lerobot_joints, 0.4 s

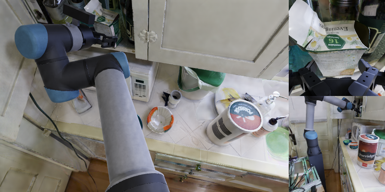R joints -178 -78 93 -149 -127 32, 676 6 408, 58 -58 -58, -71 -70 0, 85. Camera 145 3 883, 46 -13 -88, -26 -97 0
{"j1.pos": -178.3, "j2.pos": -78.1, "j3.pos": 92.9, "j4.pos": -148.7, "j5.pos": -126.7, "j6.pos": 31.6, "grip.pos": 100}

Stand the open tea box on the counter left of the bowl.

{"j1.pos": -178.4, "j2.pos": -78.0, "j3.pos": 92.7, "j4.pos": -148.8, "j5.pos": -126.6, "j6.pos": 31.6, "grip.pos": 95}
